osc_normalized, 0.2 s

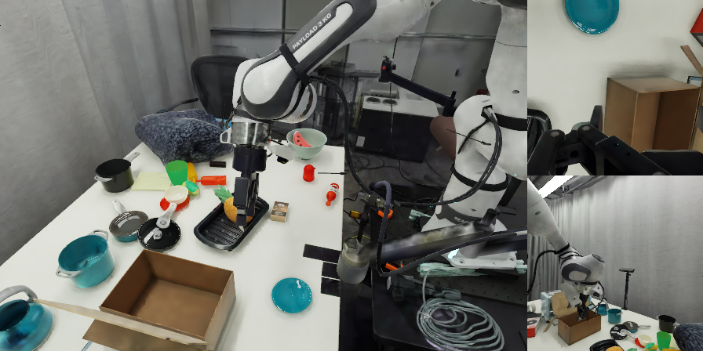R 513 220 208, -6 50 -86, -7 86 51, 87. Camera 352 686 686, 20 -79 -58, -97 -25 0

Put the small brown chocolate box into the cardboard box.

[-0.013, -0.176, -0.051, -0.106, -0.009, 0.008, -0.99]
